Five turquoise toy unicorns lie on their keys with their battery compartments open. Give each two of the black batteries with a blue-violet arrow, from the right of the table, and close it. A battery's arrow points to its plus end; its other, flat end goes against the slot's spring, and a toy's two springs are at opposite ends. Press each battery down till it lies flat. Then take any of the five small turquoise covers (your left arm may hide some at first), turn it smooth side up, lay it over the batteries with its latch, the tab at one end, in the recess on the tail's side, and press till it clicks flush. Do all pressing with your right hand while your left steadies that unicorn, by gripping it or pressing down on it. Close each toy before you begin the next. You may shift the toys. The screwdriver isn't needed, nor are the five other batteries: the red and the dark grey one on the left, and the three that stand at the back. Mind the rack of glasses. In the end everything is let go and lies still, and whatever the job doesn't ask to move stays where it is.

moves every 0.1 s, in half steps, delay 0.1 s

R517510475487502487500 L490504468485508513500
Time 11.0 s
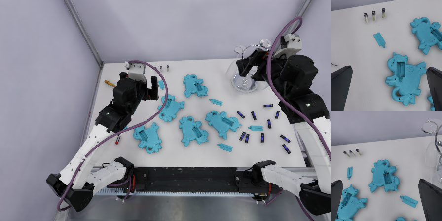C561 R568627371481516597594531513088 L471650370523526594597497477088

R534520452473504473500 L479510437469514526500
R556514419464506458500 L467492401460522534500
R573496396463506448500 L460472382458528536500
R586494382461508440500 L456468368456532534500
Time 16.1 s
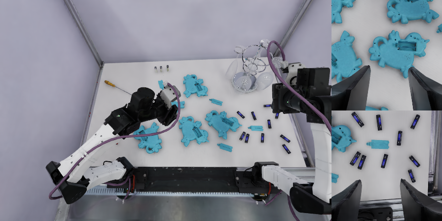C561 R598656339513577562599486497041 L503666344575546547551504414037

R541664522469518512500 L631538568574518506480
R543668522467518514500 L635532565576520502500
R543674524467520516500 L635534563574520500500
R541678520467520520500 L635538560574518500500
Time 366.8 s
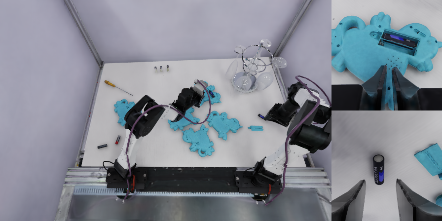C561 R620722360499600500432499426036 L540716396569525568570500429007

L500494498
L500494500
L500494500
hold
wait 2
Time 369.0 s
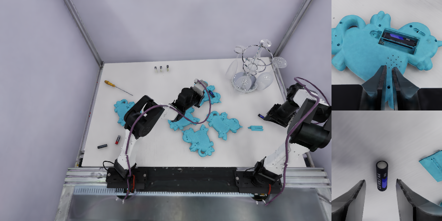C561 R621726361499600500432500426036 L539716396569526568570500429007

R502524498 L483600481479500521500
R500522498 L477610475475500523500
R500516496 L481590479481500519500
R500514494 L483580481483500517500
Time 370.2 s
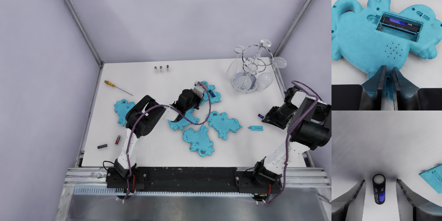C561 R621730360499600500432499427036 L539721395568531567570500429008

L483578479481502517500
L483578479481502517500
L481578479481502517500
L483576479481500517500
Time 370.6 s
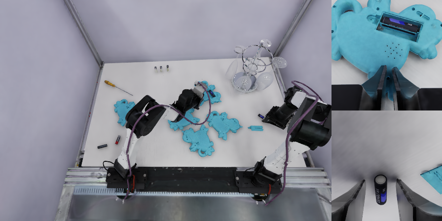C561 R621730360499600500432500427036 L539721395568531567570500429008

L483576477481500517500
R500500500500500500464 L483576477481502517500
R500500500500500500464 L481576479483500517500
R500500500500500500477 L481576479483500517500
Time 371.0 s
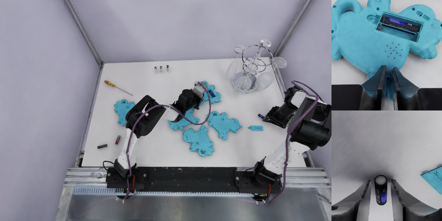C561 R621730360500600500432500427019 L539721395568531567570500429008

R500500500500500500488 L483576479483502517500
R500500500500500500488 L481578479481500517500
R500500500500500500488 L481578479481500517500
R496488496 L483578477481500517500
R490476490496502502490 L481578479481500517500
R473460483 L481578479481500517500
R459444476 L481576479481500517500
R437424471500488500490 L481576479481500517500
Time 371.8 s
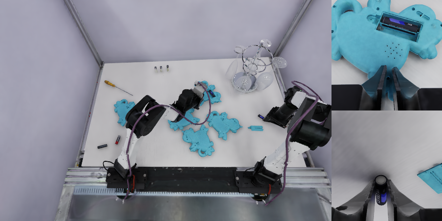C561 R620729359499600498431498428013 L539721395568531567570500429008

R418416468504476500490 L481578479481500517500
R412424460506442498490 L481576479483500517500
R414434458506414498490 L483576479483500517500
R416444456508390496490 L483576479481500517500
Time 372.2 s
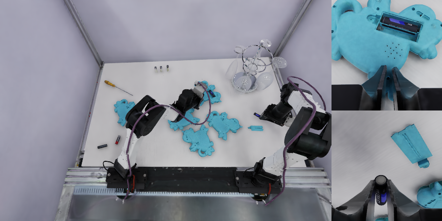C561 R610718357501600503441503419013 L539721395568531567570500429008

R414448456508380492490 L481578479481500517500
R406452455510374490490 L481578479481502517500
R400452457511374487490 L481576479483502517500
R396462459513374487490 L481576479481500517500
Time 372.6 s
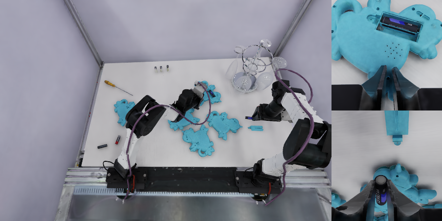C561 R597711353502600509491509401013 L539721395568531567570500429008

R396468459513376485490 L483578477481502517500
R390478461515378483490 L483578477481502517500
R384484464517378481490 L483576479481502517500
R375486482519376481490 L483576477481502517500
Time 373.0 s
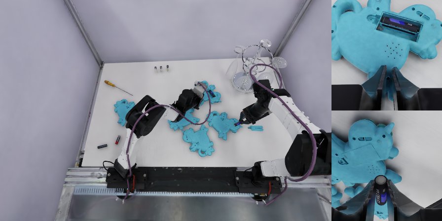C561 R579707347501599516550513414014 L539721395568531567570500429008

R370486504523372483490 L483576477481502517500
R395484569527372483490 L485576477483502517500
R420480630529370485490 L485576477483502517500
R457474682533380486490 L483576477481502517500
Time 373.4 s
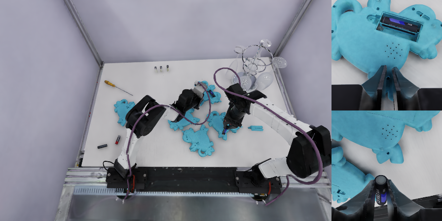C561 R560708345497598519591510461013 L539721395568531567570500429008

R480472699533386488490 L481578479481500517500
R492476699530400491490 L481578479481500517500
R490478697526410493490 L483576477481502517500
R475492679522426497490 L483576479481502517500
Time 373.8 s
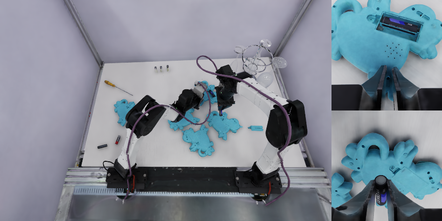C561 R558709373494596526600504508013 L539721395568531567570500429008

R464504660520438499490 L481578479481500517500
R456518624514454501490 L483576479483502517500
R453524602510464504490 L483576477483502517500
R454520578508476504490 L483576477481502517500
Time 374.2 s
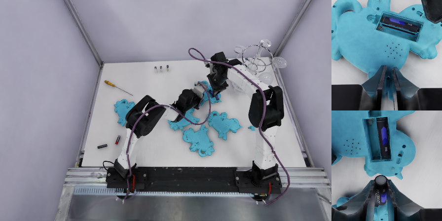C561 R555714397491595531595498532014 L539721395568531567570500429008

R455514566508482506490 L483576477481502517500
R464496542506488508490 L483578477481500517500
R469482526506488508490 L483576477481502517500
R473474511506490508490 L483576479481500517500
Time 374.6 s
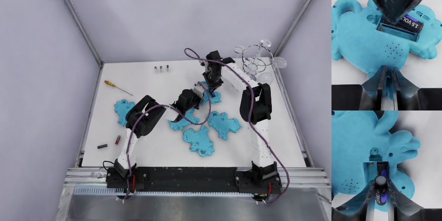C561 R552720406491595531593498535014 L539721395568531567570500429008

R474472509506490508490 L481576479481500517500
R474474509506490508490 L483576479483502517500
R474474509506490508490 L481574479483500517500
R476476509506490508490 L481576479483500517500
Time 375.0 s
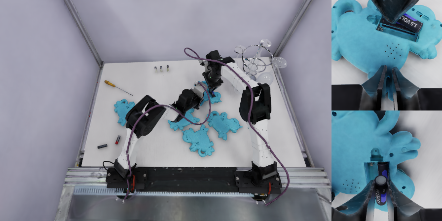C561 R551719407490594531593498536014 L539721395568531567570500429008

R482484505504492506490 L483578477481500517500
R492492502 L481578479481500517500
R498494504 L481578479481500517500
R500494504 L481578479481500519500
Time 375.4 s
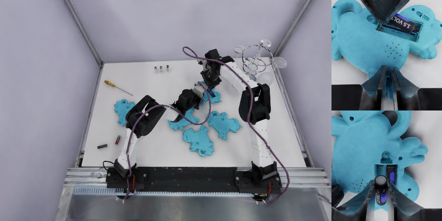C561 R548718407486594532592500540014 L539721395568531567570500429008

R502494504 L481578479481500519500
R502494504 L481578479481500517500
R502494504 L481574479483502517500
R502494504 L483574479483502517500
R502494504 L481576479483500517500
R502494504 L483576477481500517500
R502494504 L481578479481500517500
R502494504 L481578479481500517500
R502494504 L481576479481500519500
R502496504 L481578479481500519500
R502496502 L481576479481500517500
R502496502 L483574479483500517500
R502496502 L481574479483500517500
L481574479483500517500
R500504502500502500490 L481576479481502517500
R498512502498502498490 L481576479481502517500
R498520502 L481578479481502517500
R500528500494502498490 L483576477481502517500
R502536496492502496490 L485576477481502517500
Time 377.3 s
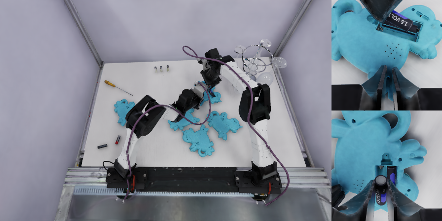C561 R548717408485593533591500541014 L539721395568531567570500429008

R502542494490502496490 L485576477481502517500
R502542492490500496490 L485576477481502517500
R504546492490500496490 L483574479483502517500
R504544490490502496490 L483574479483502517500
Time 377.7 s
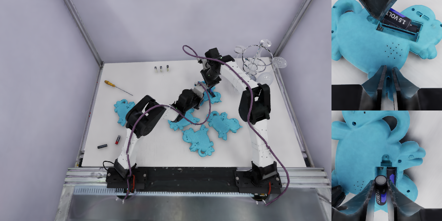C561 R548716408485593534591500541014 L539721395568531567570500429008

R504544490490502496490 L483574479483502517500
R504544490490502496490 L483576477481502517500
R504544490490502496490 L483576477481502517500
R504542490490502496490 L483576477481502517500
R504532492492502496490 L483576477481502517500
R504518494494502498490 L483576477481502517500
R502504496 L485576477483502517500
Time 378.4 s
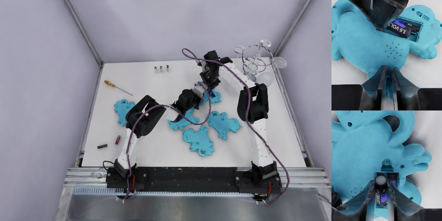C561 R548721408486594530591500540014 L539721395568531567570500429008

R502498496 L485574477483502517500
R502496496 L485576477483502517500
R502498496 L481578479481500517500
R502498496 L481578479481500517500
R502498496 L481578479481500517500
R502498496 L481578479481500519500
R502498496 L481578479481500519500
R502498498 L481576479481500517500
L481574479483500517500
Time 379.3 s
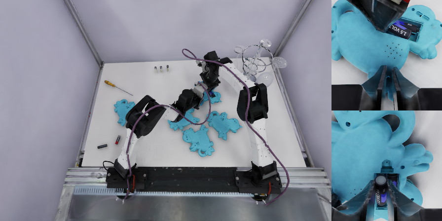C561 R548722407487595530592500540014 L539721395568531567570500429008

L483574479483500517500
L481576479483500517500
R498496502 L481576479481502517500
R498496502 L481576479481502517500
